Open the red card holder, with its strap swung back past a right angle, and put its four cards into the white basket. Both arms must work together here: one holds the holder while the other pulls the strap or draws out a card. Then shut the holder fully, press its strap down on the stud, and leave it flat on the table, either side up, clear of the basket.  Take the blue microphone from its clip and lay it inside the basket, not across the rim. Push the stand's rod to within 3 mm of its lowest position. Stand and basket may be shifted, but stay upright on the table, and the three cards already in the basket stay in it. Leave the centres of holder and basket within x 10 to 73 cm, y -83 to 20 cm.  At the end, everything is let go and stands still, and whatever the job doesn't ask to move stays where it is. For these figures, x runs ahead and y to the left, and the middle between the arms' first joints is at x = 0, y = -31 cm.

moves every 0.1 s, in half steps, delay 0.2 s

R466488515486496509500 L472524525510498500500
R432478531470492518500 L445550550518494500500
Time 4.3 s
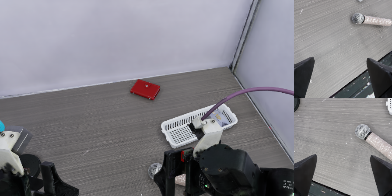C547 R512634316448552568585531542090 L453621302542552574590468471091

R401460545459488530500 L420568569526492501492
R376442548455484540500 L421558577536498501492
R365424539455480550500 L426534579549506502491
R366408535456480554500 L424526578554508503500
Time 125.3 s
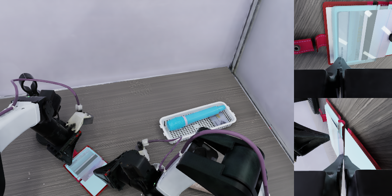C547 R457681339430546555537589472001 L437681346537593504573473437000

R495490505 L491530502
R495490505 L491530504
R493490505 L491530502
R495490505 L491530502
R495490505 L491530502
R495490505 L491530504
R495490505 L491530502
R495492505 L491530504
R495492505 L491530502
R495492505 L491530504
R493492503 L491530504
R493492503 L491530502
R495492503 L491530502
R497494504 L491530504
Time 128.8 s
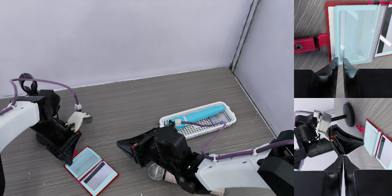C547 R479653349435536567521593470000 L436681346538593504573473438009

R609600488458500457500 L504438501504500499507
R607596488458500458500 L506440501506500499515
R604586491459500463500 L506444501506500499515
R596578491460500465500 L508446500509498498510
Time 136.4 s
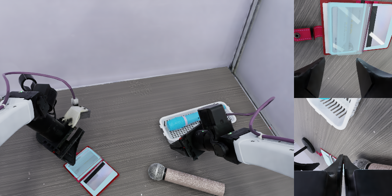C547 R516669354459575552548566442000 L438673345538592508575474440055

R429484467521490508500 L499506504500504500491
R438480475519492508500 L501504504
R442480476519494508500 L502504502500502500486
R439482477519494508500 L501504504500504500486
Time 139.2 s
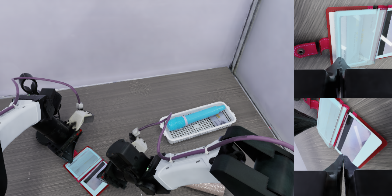C547 R461678334443567548569571483000 L437681348538592504572473436000

R488498520506500491500 L496524489
R494498517506500493500 L496524489
R497498516505500495500 L496524489
R495496515505500495500 L496524489
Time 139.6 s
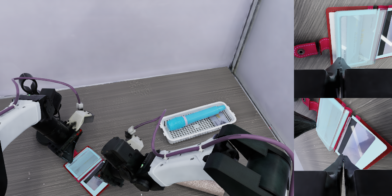C547 R459678335445569547571569484000 L437681348538592504572473436000

R495494515505500497500 L496524489
R495494515505500497500 L496522489495500503500
R495492515 L496522489495500503500
R498496512 L496524489495500503500
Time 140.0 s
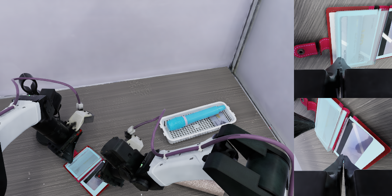C547 R459679335445569547572568484000 L437681348538592505572474436000

R501500506 L496522489495500503500
L496522489495500503500
L496522489495500503500
L496522489495500503500
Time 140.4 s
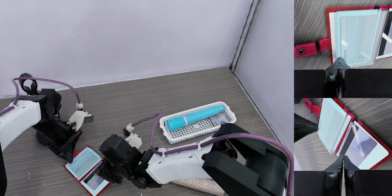C547 R459678337446569549572567486000 L437681348538592505572474436000

L496522489495500503500
R502514500 L496522489495500503500
R502530500 L496522489495500503500
R502538500 L496522489495500503500
R502540498 L496522489495500503500
R509536494500500500500 L496522489495500503500
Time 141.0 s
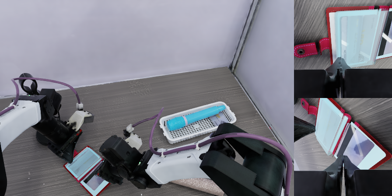C547 R459680337447569548573567485000 L437681348538592505572474436000

R516534491499500496500 L496524489495500503500
R523536486495500493500 L496522489495500503500
R528542485494498489500 L496522489495500503500
R531542480494498489500 L496522489495500503500
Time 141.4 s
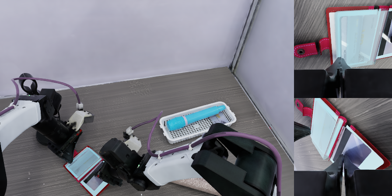C547 R458683337446569549573567485000 L437681348538592505572474436000

R535540477494498489500 L496522489495500503500
R541540472494498489500 L496522489495500503500
R546540467494498489500 L496524489495500503500
R551538464495498487500 L496524489495500505500
R556538458493498486500 L496524489495500505500
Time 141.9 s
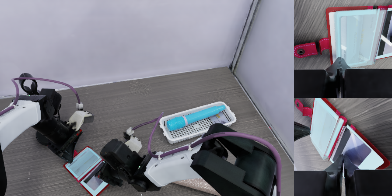C547 R458683337445568549572568486000 L437681348538592505572474436000

R558538455491498484500 L494524489495500505500
R559540453492500482500 L494524489495500505500
R559540453492500482500 L494524489495500505500
R559540453491500484500 L496524489495500505500
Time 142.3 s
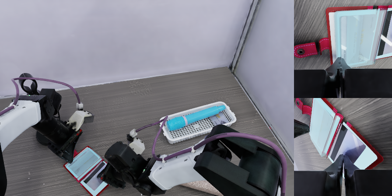C547 R460683336444566550571570486000 L437681348538592505572474436000

R554538456491500484500 L494524489495500505500
R547536461491498484500 L496524489495500505500
R533522468492498488500 L496524489495500505500
R523508476493498492500 L494524489495500505500
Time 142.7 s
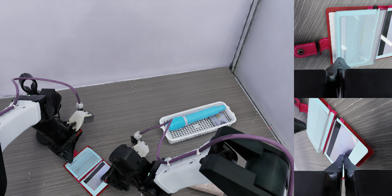C547 R463683335445566551571569486000 L437681348538592505572474436000

R521488476495498493500 L496524489495500503500
R519470477495498495500 L496524489495500505500
R519450477495498495500 L496524489495500505500
R512430480 L494524489495500505500
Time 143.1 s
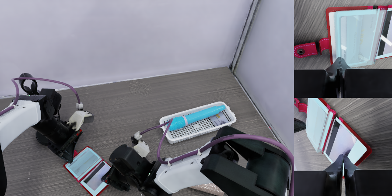C547 R464683334446567550572568486000 L437681348538592505572474436000

R503434484 L494524489495500505500
R496446489 L496524489495500505500
R494464491 L496524489495500505500
R496476489 L494524489495500505500
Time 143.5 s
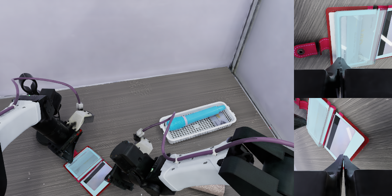C547 R467678333448570549574566485000 L437681348538592505572474436000

R494476491 L494524489495500505500
R491472492503500507500 L494524489495500505500
R491472492502500509500 L494524489495500505500
R491474494502500509500 L496524489495500505500
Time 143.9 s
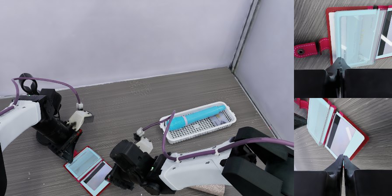C547 R467678332449571548575565484000 L437681348538592505572474436000

R496486497 L496524489495500505500
R500500500 L494524489495500505500
R502508500 L494524489495500505500
R502508500 L496524489495500505500
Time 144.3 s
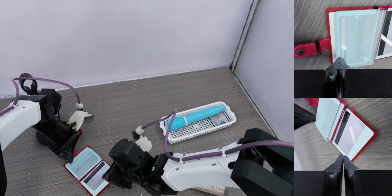C547 R466673331446568549573567486000 L437681348538592505572474436000

R502508500 L496524489495500505500
R502508500 L494524489495500505500
R504510499 L494524489495500505500
R504512499 L496524489495500505500
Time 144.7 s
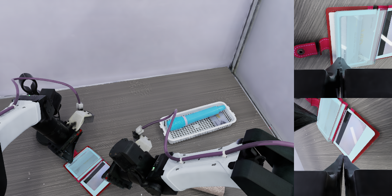C547 R466673332445568549572568486000 L437681348538592505572474436000

R507512497 L496524489495500505500
R505512497 L496524489495500505500
R504510499 L494524489495500505500
R502508500 L494524489495500505500
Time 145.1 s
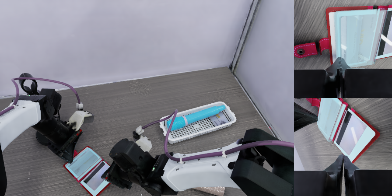C547 R466673332445567549572568486000 L437681348538592505572474436000

R502506500 L496524489495500503500
R502506500 L496524489495500505500
R502506498 L496524489495500505500
R502506498 L494524489495500505500
R502506498 L494524489495500505500
R495508505509484486514 L494524489495500505500
R488508508520468473506 L496524489495500505500
R479506512530454465506 L496524489495500505500
R470492514536446463500 L494524489495500505500
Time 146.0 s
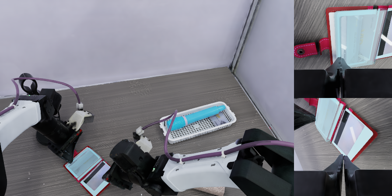C547 R466675331446569549574566488005 L437681348538592505572474436000

R466484515539440461500 L494524489495500505500
R470486514540438457500 L494524489495500505500
R473492511538436455506 L496524489495500505500
R476496507538436455506 L494524489495500505500
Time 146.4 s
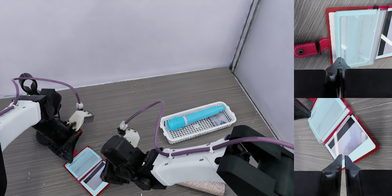C547 R463676334448570548584553513003 L437681348538592505572474436000

R476498505538434453506 L496524489495500503500
R476496505538434455500 L494524489495500505500
R476494509538436455500 L496524489495500505500
R478492510538438457500 L496524489495500505500
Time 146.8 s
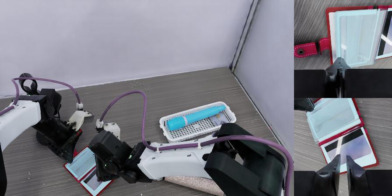C547 R460677336449573546584531544010 L437681348538592505572474436000

R482502508532450466500 L494524489495500505500
R486512507524462472500 L494524489495500505500
R493520505516476483500 L496524489495500503500
R491520506510484490500 L496524489495500503500
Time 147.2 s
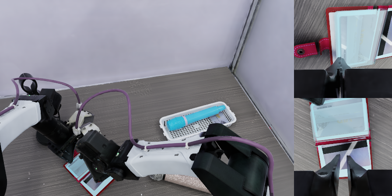C547 R457679337451575544573508568010 L437681348538592505572474436000

R493512505507490495500 L494524489495500505500
R496518501503492495500 L494524489495500505500
R505526495500494490500 L496524489495500505500
R515534489497494487500 L496524489495500505500
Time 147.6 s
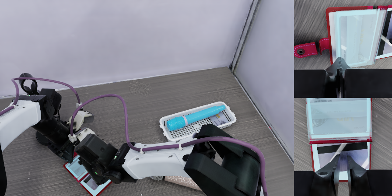C547 R457683338452576544569501573010 L437681348538592505572474436000

R515536489495494487500 L494524489495500505500
R517536487495496487500 L494524489495500505500
R517536487495496487500 L496524489495500505500
R517536487495496487500 L494524489495500505500
R517536487495496487500 L494524489495500505500
R517536487495496487500 L494524489495500505500
R517536487495496487500 L494524489495500505500
R517534489495496487500 L496524489495500505500
R515534489495496487500 L494524489495500505500
R515534487495496487500 L494524489495500505500
R522534484495496487500 L494524489495500505500
R527534479495496487500 L496524489495500505500
R532534474495496487500 L494524489495500505500
R539534469493496486500 L494524489495500505500
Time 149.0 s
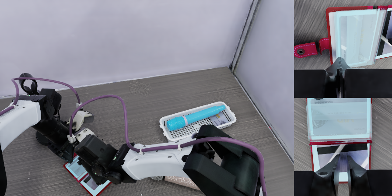C547 R457683338452576544568500573010 L437681348538592505572474436000

R544532464493496486500 L494524489495500505500
R549534459491494484500 L494524489495500505500
R554534456490494481500 L494524489495500505500
R555532452488494481500 L494524489495500505500
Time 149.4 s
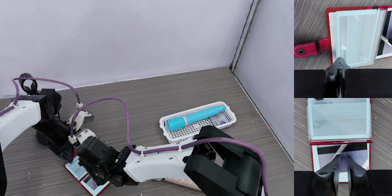C547 R457683338450573547568500573010 L437681348538592505572474436000

R555532452486494479500 L494524489495500505500
R557532453486496479500 L494524489495500505500
R557532453486496479500 L494524489495500505500
R557532453486496479500 L494524489495500505500
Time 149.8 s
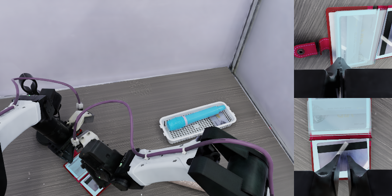C547 R458683336449572547568500573010 L437681348538592505572474436000

R552534456486496479500 L494524489495500505500
R547534461486496479500 L494524489495500505500
R544532464486496481500 L496524489495500505500
R544532464486496481500 L496524489495500505500
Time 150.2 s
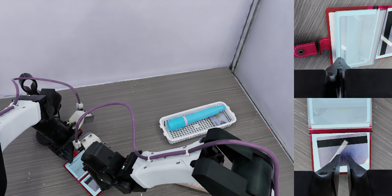C547 R460683335450573547568500574010 L437681348538592505572474436000

R544532464486496481500 L494524489495500505500
R544532464486496481500 L494524489495500505500
R544532464486496479500 L494524489495500505500
R544532464486496479500 L494524489495500505500
R549532461486496479500 L494524489495500505500
R552532458486496479500 L494524489495500505500
R557532453486496479500 L494524489495500505500
R559532451486496479500 L494524489495500505500
R559532451486496481500 L494524489495500505500
R559532453486498481500 L494524489495500505500
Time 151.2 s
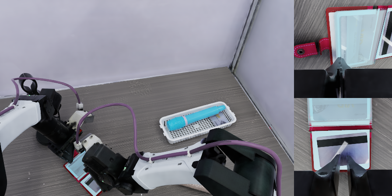C547 R461683333449572547568499574010 L437681348538592505572474436000

R554532458486498481500 L494524489495500505500
R549532461486498481500 L494524489495500505500
R544532466486498481500 L494524489495500505500
R544532466486498481500 L494524489495500505500
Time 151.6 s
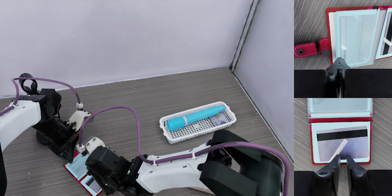C547 R463683332449573547567499574010 L437681348538592505572474436000

R544532466486498481500 L496524489495500505500
R544530466486498481500 L494524489495500505500
R544530466486498481500 L494524489495500505500
R544530466486498481500 L494524489495500505500
R532524476491498486500 L494524489495500505500
R520516484494498491500 L494524489495500505500
R510504492497500495500 L494524489495500505500
R500494498500500500500 L494524489495500505500
R498474500 L496524489495500505500
R496454501 L494524489495500505500
R479448512503498505500 L494524489495500505500
R463442523507498508500 L494524489495500505500
R437446538511498515500 L494524489495500505500
R421454547514498519500 L494524489495500505500
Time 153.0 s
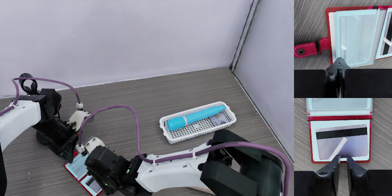C547 R464682331451574546567499574010 L437681348538592505572474436000

R437468538511498515500 L494524489495500505500
R451484531512498513500 L494524489495500505500
R457482528511498515500 L494524489495500505500
R459486528511498517500 L494524489495500505500
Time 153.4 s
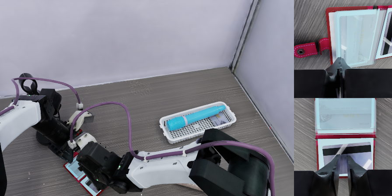C547 R457682335449572547567499574010 L437681348538592505572474436000

R466496524508498512500 L494524489495500505500
R476498517506498509500 L494524489495500505500
R487506512503498505500 L494524489495500505500
R494512507500498500500 L494524489495500505500
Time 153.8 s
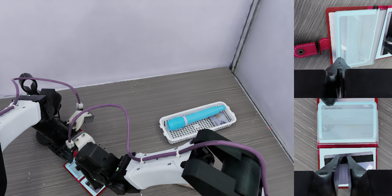C547 R453682337445567550567500575010 L437681348538592505572474436000

R499516504 L494524489495500505500
R506520501497498493500 L494524489495500505500
R511524498496498491500 L494524489495500505500
R515530497494498489500 L494524489495500505500
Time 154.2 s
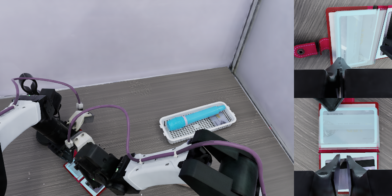C547 R452682337443565551567500575010 L437681348538592505572474436000

R517532495494498489500 L494524489495500505500
R517532495494498489500 L494524489495500505500
R517532495494498489500 L494524489495500505500
R517532495495498487500 L494524489495500505500
R517532495495498487500 L494524489495500505500
R517532495494498489500 L494524489495500505500
R517532495494498489500 L494524489495500505500
R517532495495498487500 L494524489495500505500
R517532495495498487500 L494524489495500505500
R517532495495498487500 L494524489495500505500
R517532495495498487500 L494524489495500505500
R524532491494498489500 L494524489495500505500
R530532486495498487500 L494524489495500505500
R537534481493498486500 L494524489495500505500
R543532478493498486500 L494524489495500505500
R548532473493498486500 L494524489495500505500
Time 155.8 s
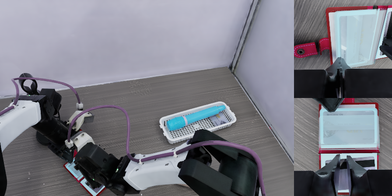C547 R452682338443564551567500575010 L437681348538592505572473436000

R556534469491498484500 L494524489495500505500
R558534465490498481500 L494524489495500505500
R560534468490498480500 L494524489495500505500
R556534469490498480500 L496524489495500505500
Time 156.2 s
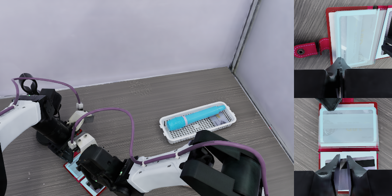C547 R453682337441562552567501575010 L437681348538592505572473436000

R556534469490498480500 L494524489495500505500
R556534467490498480500 L494524489495500505500
R554534466490498480500 L494524489495500505500
R551534470490498480500 L494524489495500505500
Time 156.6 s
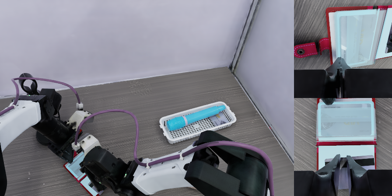C547 R455682336441562552567501575010 L437681348538592505572473436000

R545534473490498480500 L494524489495500505500
R542534474488498479500 L494524489495500505500
R542534474488498479500 L494524489495500505500
R542534474488498479500 L494524489495500505500
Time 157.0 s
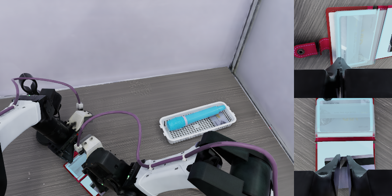C547 R457682335441562552567501574010 L437681348538592505572473436000

R542534474490498480500 L494524489495500505500
R542534474490498480500 L494524489495500505500
R540534476490498480500 L494524489495500505500
R537534477490498480500 L494524489495500505500
R537532477490498480500 L494524489495500505500
R526522485493498486500 L494524489495500505500
R512512492495500493500 L494524489495500505500
R505498495499500496500 L494524489495500505500
R498484500500500500500 L494524489495500505500
R500464498498502502500 L497508493498500502500
R503444496497502504500 L500492500500500500500
R512438492489510512500 L500468500502498500500
R519434488481518525500 L500446502
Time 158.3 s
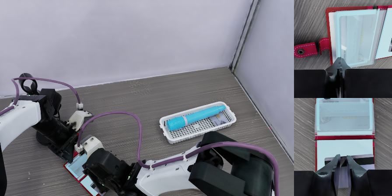C547 R458682335442562552567501574010 L437681348538592505572473436000

R519432486475528540500 L492440519516486503500
R520434484471532549500 L486436536530474504500
R515432487470536557500 L477444550545460507500
R508428493468538563500 L472450566557452510500
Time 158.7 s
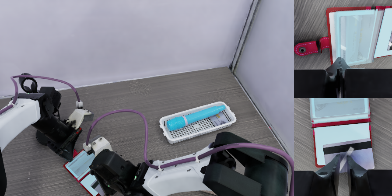C547 R464681331445566550572509568010 L437679348538592506573474437000

R501424496470540567500 L468462583563448511500
R494422499471538572500 L465474599563448511500
R488428500471538572500 L469496592549460508500
R485432501470536573500 L473512580538472506500
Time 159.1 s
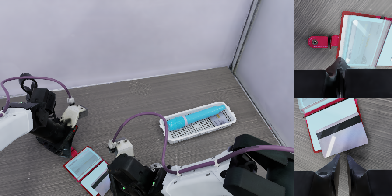C547 R472681327444566550581531550010 L435677352531591529584488447000

R481438504470534573500 L481512561528482502500
R478438506470534575500 L485524542518488502500
R474438509470532575500 L487534516506490501500
R474444505470532575500 L485534503500492502500
